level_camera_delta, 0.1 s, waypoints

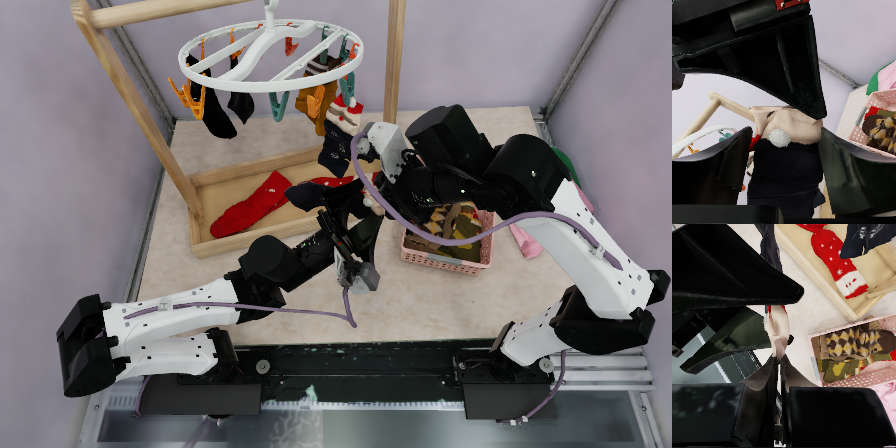R 65 583 345, -60 73 34, 49 0 87, 4. L 34 578 361, 84 -30 45, 44 86 -27, 71. Camera 955, -4 88 48, 100 4 0

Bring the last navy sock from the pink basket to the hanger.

R501498499500499500527 L500500500500499501493
